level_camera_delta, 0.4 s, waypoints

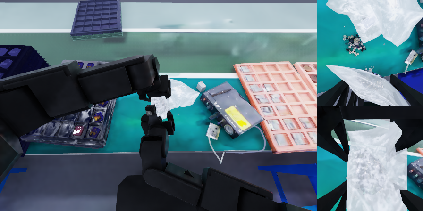R 10 477 251, 13 32 94, 97 -24 -5, 63. L 3 452 293, 24 97 0, 97 -24 -3, 64. Base. Camera 603, 0 87 50, 100 -1 0

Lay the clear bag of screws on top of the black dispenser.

R500500500500500500491 L501500500500500501525 B500500500
